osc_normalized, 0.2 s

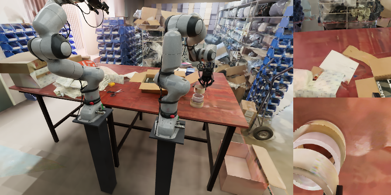R 357 -558 169, -18 -2 -98, 4 -100 1, 9. L 319 300 727, 79 -5 -61, -6 -100 0, 89. Camera -865 -387 703, 84 24 -48, 27 -96 0

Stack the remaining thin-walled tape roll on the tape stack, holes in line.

[-0.001, -0.001, -0.003, 0.000, 0.000, 0.000, 1.00, 0.000, 0.000, 0.000, 0.000, 0.000, 0.000, -0.99]
